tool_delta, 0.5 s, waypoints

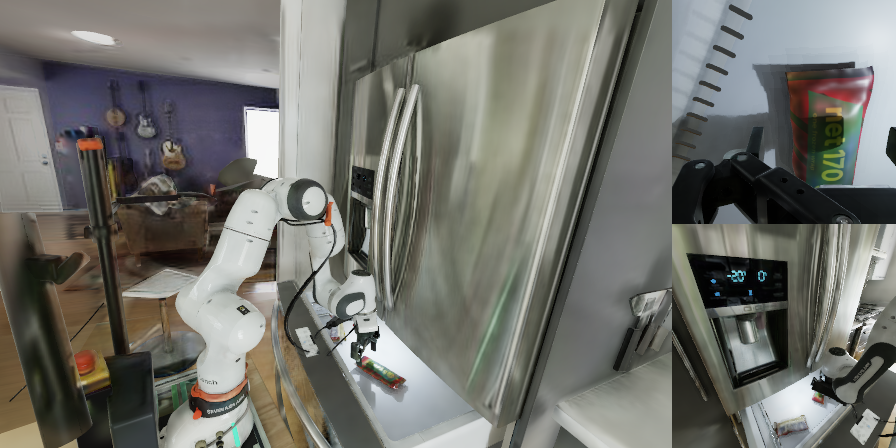R 166 738 890, 15 99 2, 64 -12 76, 87. Camera 600, 2 26 97, 100 -7 0

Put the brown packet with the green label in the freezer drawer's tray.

R487507545504495499499
